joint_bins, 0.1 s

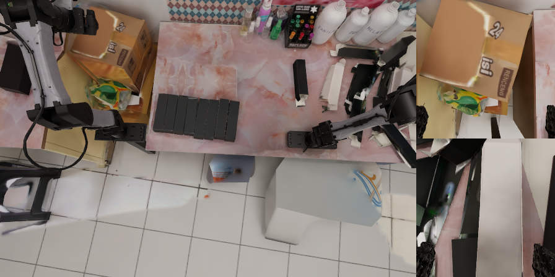R joints -75 108 80 -51 -34 -56, 193 -749 112, 58 -1 -82, -23 -96 -15, 78. L joints 12 76 99 -84 5 11, 273 444 329, 50 2 -87, -1 -100 -2, 94. Camera -204 20 987, 19 1 -98, 5 -100 0

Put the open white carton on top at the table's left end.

128 130 124 134 128 128 211 128 128 128 128 128 128 255
